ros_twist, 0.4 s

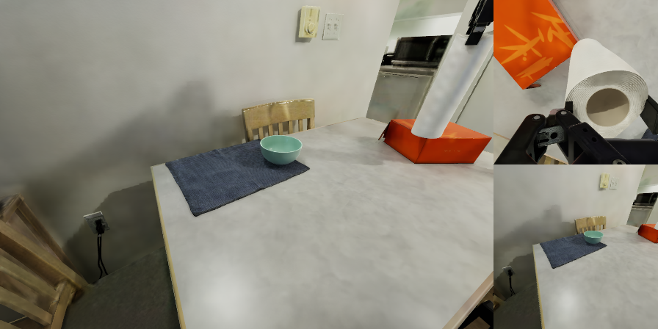R 517 -193 378, 2 -4 -100, -42 91 -5, 68. Camera 257 599 373, 77 -39 -51, -47 -88 -2

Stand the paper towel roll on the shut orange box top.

twist: {linear: {x: 0.037, y: -0.230, z: 0.008}, angular: {x: -0.01, y: 0.01, z: -0.11}}
gripper: {position: 0.027}
